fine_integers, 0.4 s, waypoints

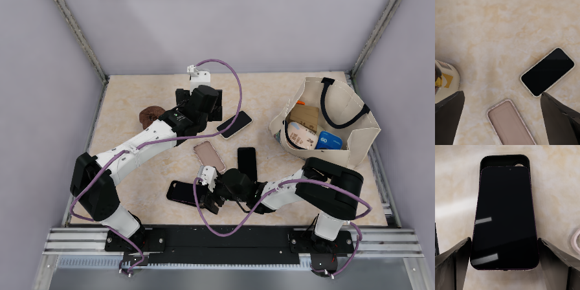R 149 79 51, 22 87 -43, 96 -27 -5, 72. L 389 81 234, 88 1 -48, 0 -100 -2, 86. Camera -163 -5 955, 49 4 -87, 1 -100 -4
14911,7883,5083,-17780,-13083,-10714,7171,38872,8102,23368,-26838,226,-16006,8587

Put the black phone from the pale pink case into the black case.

15408,9925,5435,-17760,-13037,-10755,6042,38874,8099,23378,-26831,215,-16026,8639
